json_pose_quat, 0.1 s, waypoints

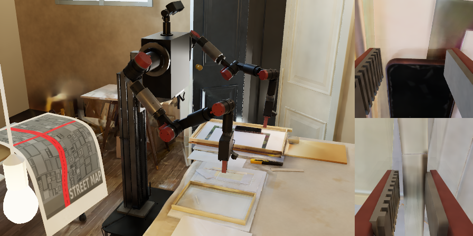R 474 -410 64, -1 -3 -100, 8 -100 3, 16. L 565 197 69, -9 0 -100, 9 -100 0, 39. Base. Head 0 58. Camera 798 -1902 853, -32 88 -34, 94 34 0
{"right": {"position": [0.474, -0.410, 0.064], "rotation": [0.013, 0.999, 0.037, -0.008], "gripper": 0.016}, "left": {"position": [0.565, 0.197, 0.069], "rotation": [0.000, -0.998, -0.047, 0.046], "gripper": 0.039}, "base": [0.000, 0.000, 0.000], "head": [0.000, 1.012]}

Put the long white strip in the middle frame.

{"right": {"position": [0.489, -0.519, 0.063], "rotation": [0.006, 1.000, -0.005, -0.006], "gripper": 0.011}, "left": {"position": [0.565, 0.198, 0.069], "rotation": [0.001, -0.998, -0.048, 0.047], "gripper": 0.040}, "base": [0.000, 0.000, -0.001], "head": [0.000, 0.995]}
